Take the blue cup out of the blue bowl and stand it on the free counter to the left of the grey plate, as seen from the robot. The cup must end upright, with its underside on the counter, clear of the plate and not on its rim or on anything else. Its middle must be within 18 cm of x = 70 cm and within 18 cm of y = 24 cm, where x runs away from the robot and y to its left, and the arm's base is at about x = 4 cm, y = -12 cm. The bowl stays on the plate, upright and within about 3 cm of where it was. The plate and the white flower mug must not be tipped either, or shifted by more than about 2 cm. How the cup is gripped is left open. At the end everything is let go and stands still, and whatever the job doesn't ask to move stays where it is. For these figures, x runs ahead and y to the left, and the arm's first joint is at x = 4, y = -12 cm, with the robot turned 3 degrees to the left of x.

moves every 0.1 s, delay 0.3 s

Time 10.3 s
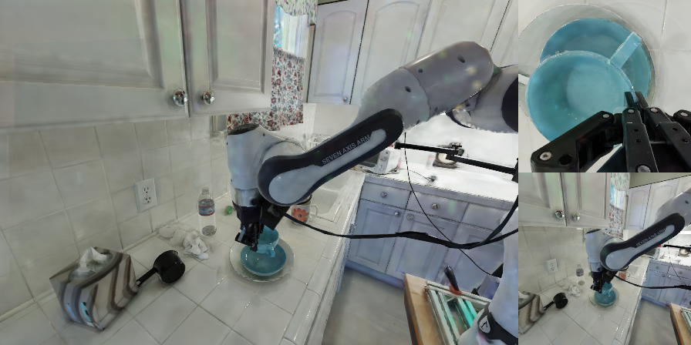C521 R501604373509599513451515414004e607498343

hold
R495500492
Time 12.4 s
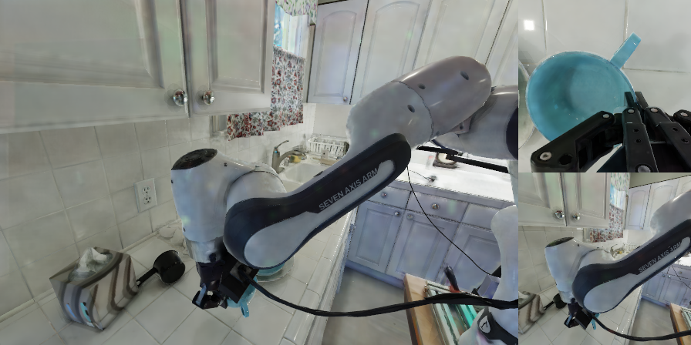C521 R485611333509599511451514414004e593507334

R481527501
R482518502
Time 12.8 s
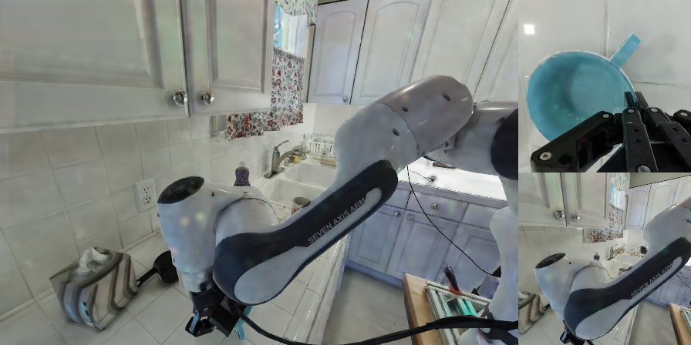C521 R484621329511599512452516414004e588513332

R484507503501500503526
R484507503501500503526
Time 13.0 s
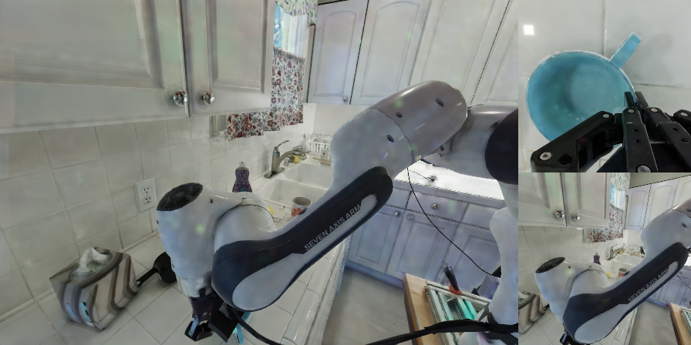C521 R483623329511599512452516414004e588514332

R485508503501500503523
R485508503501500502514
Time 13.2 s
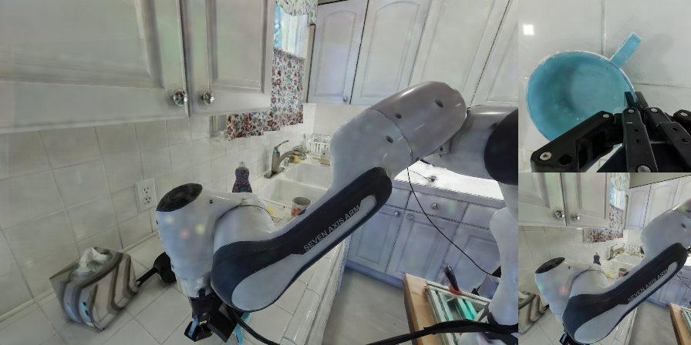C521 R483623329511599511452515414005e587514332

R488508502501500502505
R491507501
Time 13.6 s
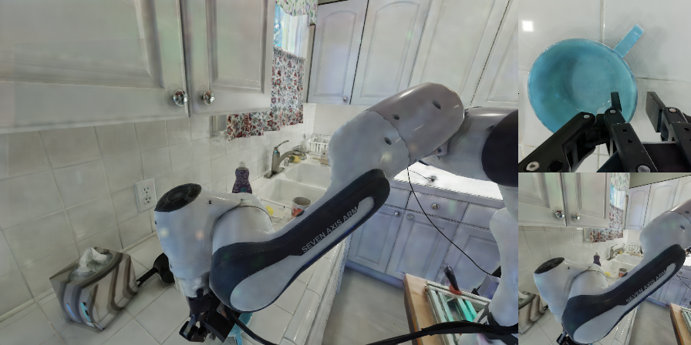C521 R481623329510599512452516414030e587515333

R500498499
R502497500
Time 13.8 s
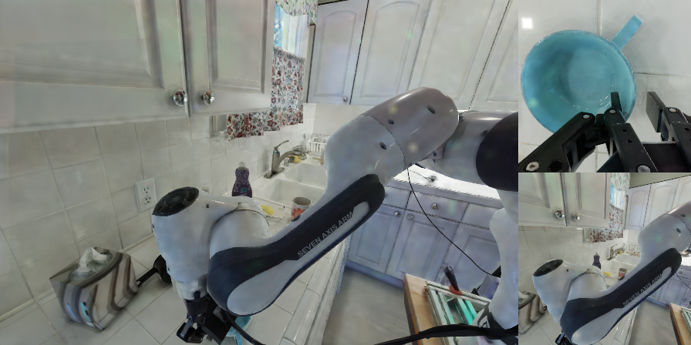C521 R479625330509599513451516414031e586516333

R502497500
R503498501
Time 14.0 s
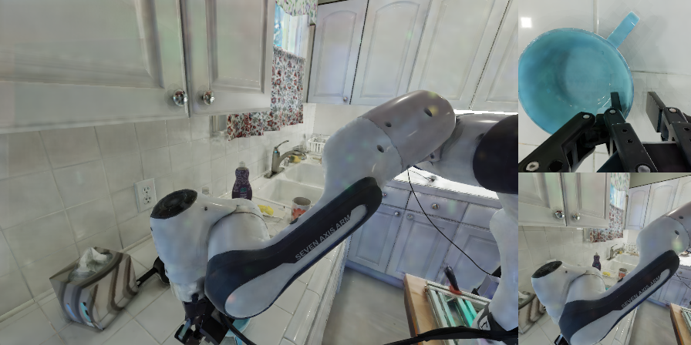C521 R479626329509599513451515414031e585517333

R503492500
R502486499
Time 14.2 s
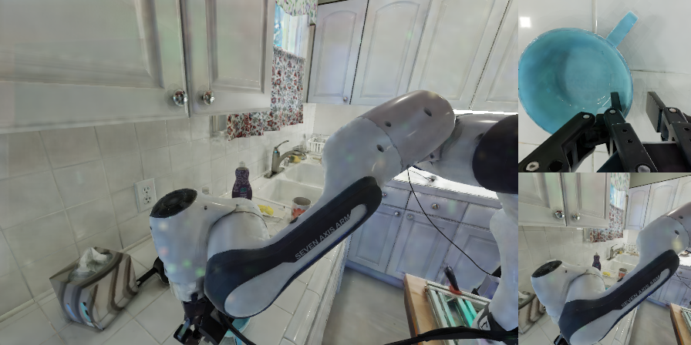C521 R478625329508599513451515414031e585517333

R503472496500500499511
R504461494500500499511
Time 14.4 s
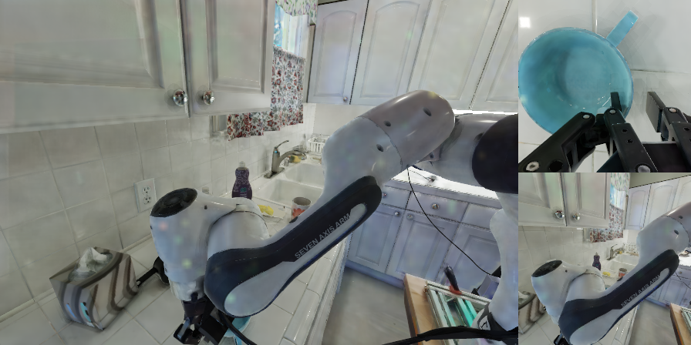C521 R478625329508599512451515414031e585517333

R509450491500500498517
R514445489500500498509
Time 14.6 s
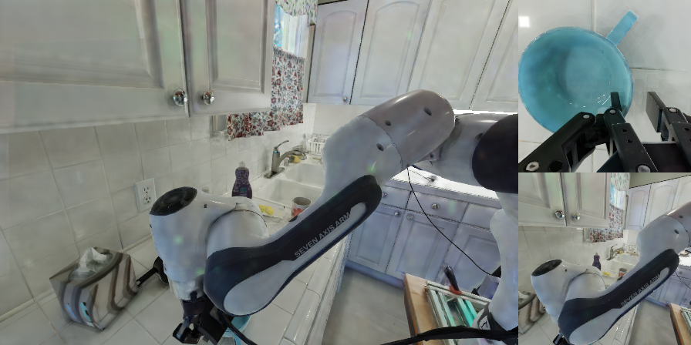C521 R478624329507599512451514414032e585517333

R518452487500500497517
R520461487500501497509
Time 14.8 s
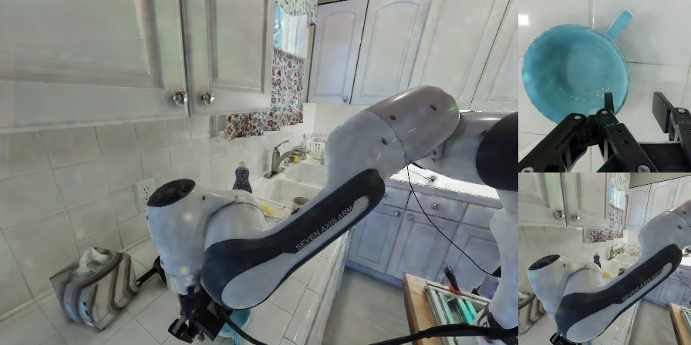C521 R477619328507599512451514414043e586516333

R518477489499501497507
R516489492499501497500
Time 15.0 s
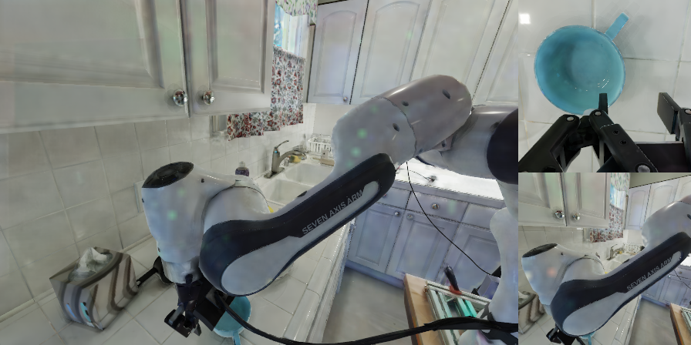C521 R477612327506599513451514414052e588513332

R515497494498501497500
R514500495498501496500
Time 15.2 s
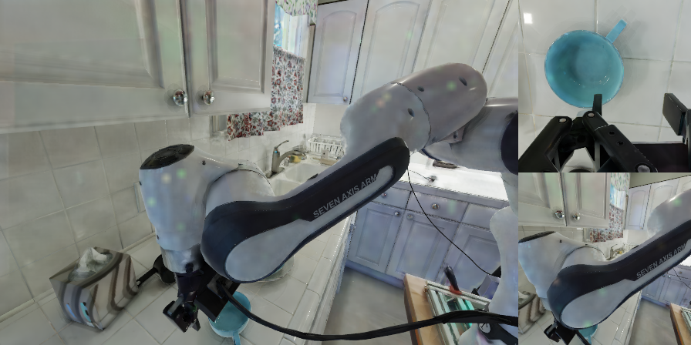C521 R478606326506599514451515414061e590511332

R514500495498501496500
R514500495498501497500
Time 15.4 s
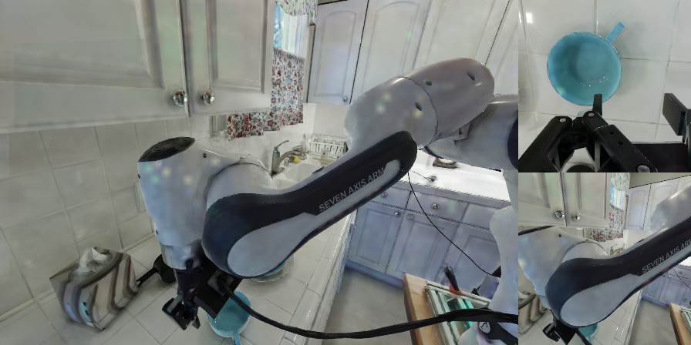C521 R478604325506599514451515414060e591510331

R511499497
R509498498
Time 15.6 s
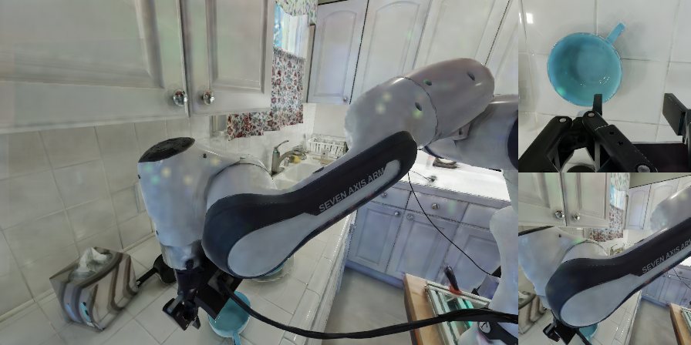C521 R479604325506599514451515414060e591510331

R506497500
R503498501
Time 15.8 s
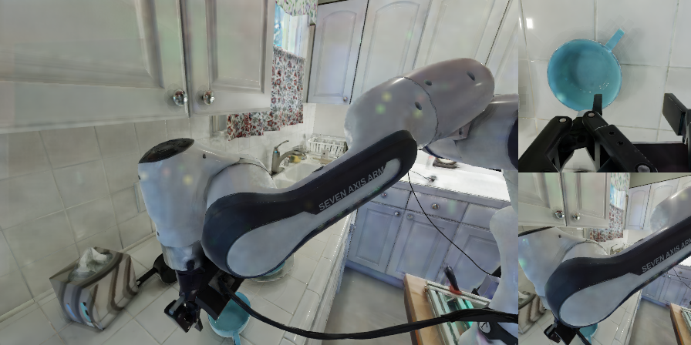C521 R480604324508599512451515414060e591510331

R501499501
hold
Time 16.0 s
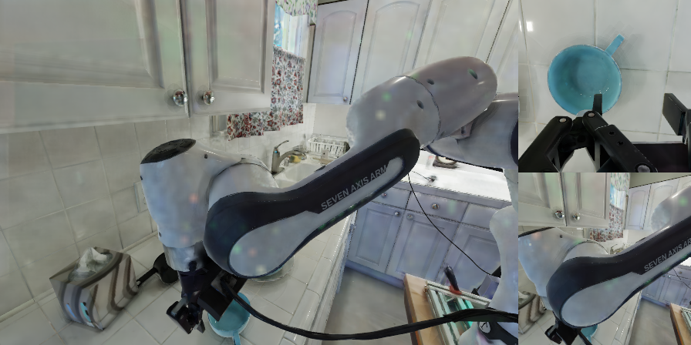C521 R481604324509599512451514414060e591509331

hold
R498501500
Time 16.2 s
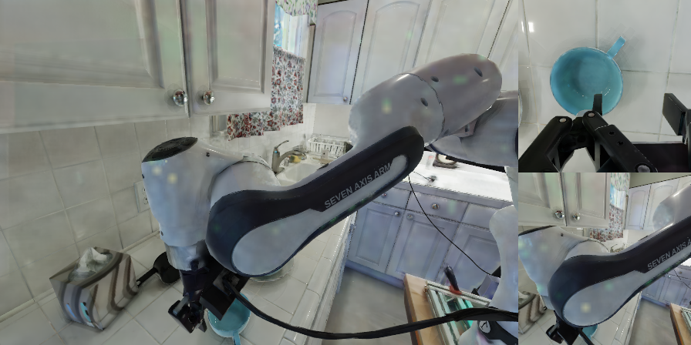C521 R482604324509599512450515414060e592509331

R498501500
R498501500
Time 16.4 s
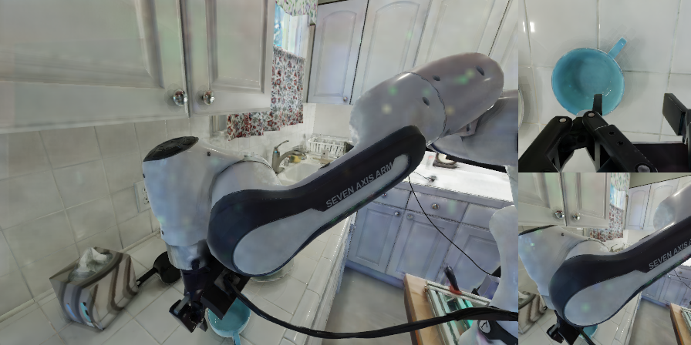C521 R482604324509599512450515415060e592508331

R498501500
R498501500
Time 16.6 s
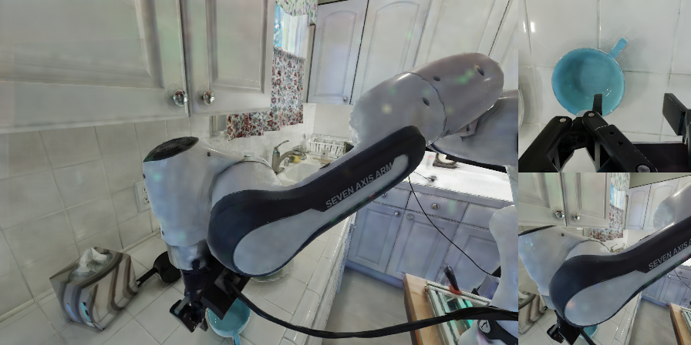C521 R482604324509599512451515414060e592508331

R498501500
R498501500
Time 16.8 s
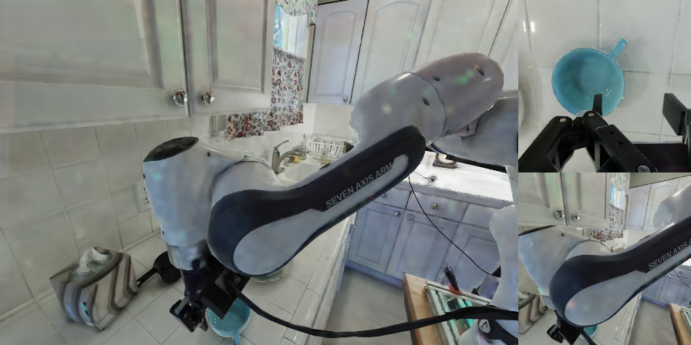C521 R482604324509599512451515414060e592508331

R498501500
R498501500
R498501500
R498501500
R498501500
R498501500
R498501500
R498501500
R498501500
R498501500
R498501500
R498501500
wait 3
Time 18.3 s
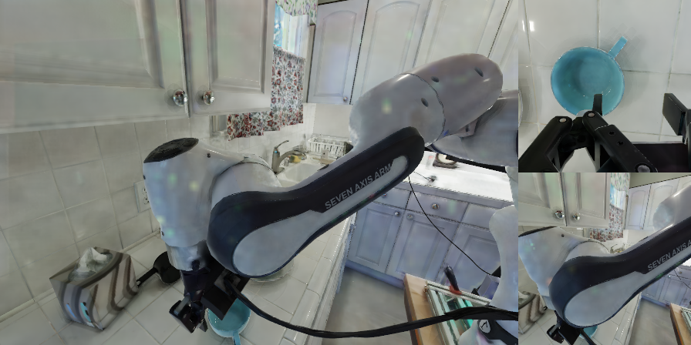C521 R482604324509599512451515414060e592508331

done
